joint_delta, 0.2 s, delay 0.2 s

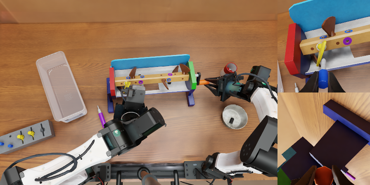R joints -25 94 55 -36 -55 52, 345 -260 139, 50 66 -55, -71 -5 -70, 21. L joints -61 70 57 -46 -48 -37, 248 65 240, 82 5 -58, -8 -97 -21, 11. Camera 29 40 917, 33 -1 -94, -2 -100 1

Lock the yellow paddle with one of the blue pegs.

R469445511427492460489 L500500500500500500489
